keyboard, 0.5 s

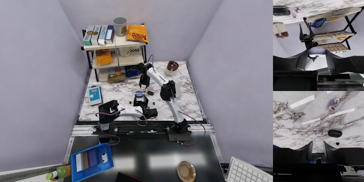R 69 887 546, -2 100 5, 98 3 -20, 38. L 24 799 402, -18 38 91, -98 -15 -13, 63. Camera 964, 0 87 49, 100 0 0

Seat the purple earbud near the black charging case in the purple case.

R> d3 f15 w3 k2 e1 L> x41
